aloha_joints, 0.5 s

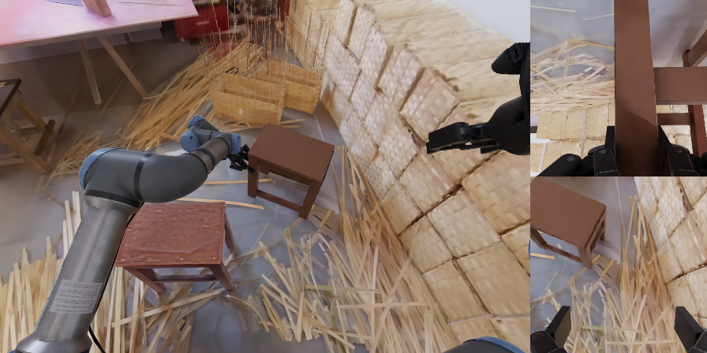R joints -73 -54 -111 -77 81 14, 378 -337 787, 48 -2 -88, -1 -100 2, 88. L joints 80 -15 48 -101 -145 -67, 752 55 253, -35 -77 -53, 92 -39 -4, 33. Camera 77 -2 1118, 59 0 -81, 0 -100 0
[1.395, -0.268, 0.834, -1.758, -2.526, -1.178, 0.38, -1.278, -0.949, -1.943, -1.338, 1.415, 0.249, 1.00]

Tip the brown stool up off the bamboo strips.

[1.404, -0.253, 0.839, -1.759, -2.541, -1.149, 0.00, -1.278, -0.949, -1.943, -1.338, 1.415, 0.249, 1.00]
